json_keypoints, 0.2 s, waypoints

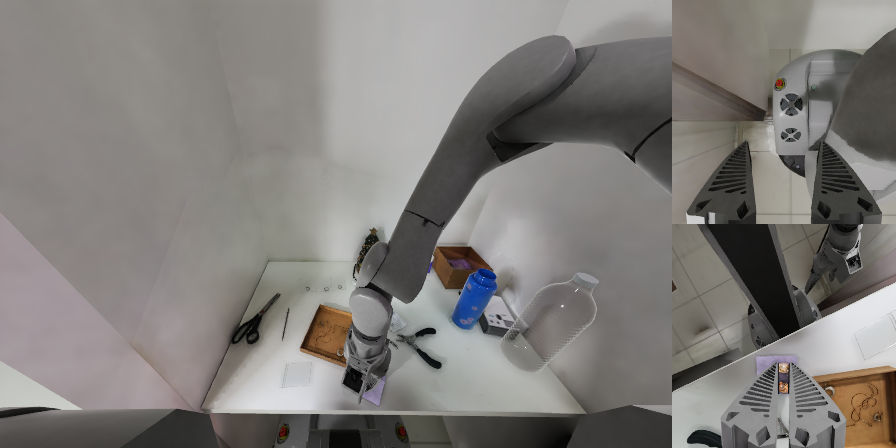R 114 -42 24, 0 0 -100, 45 89 0, 17. L -53 224 -292, 18 0 -98, 0 -100 0, 119. Base. Camera -114 23 631, 87 0 -50, 0 -100 0
{"right": {"points": [114.6, -42.2, 144.1, 106.2, -58.6, 24.1, 122.8, -25.9, 24.0]}, "left": {"points": [-74.2, 224.0, -173.7, -52.6, 154.7, -291.9, -53.0, 293.8, -291.7]}, "base": [0.0, 0.0, 0.000]}

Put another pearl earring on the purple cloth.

{"right": {"points": [115.7, -41.9, 144.4, 103.8, -64.4, 24.5, 126.6, -19.6, 24.3]}, "left": {"points": [-74.9, 224.3, -174.2, -52.2, 155.0, -292.2, -52.5, 294.1, -291.9]}, "base": [-0.7, -0.2, 0.000]}
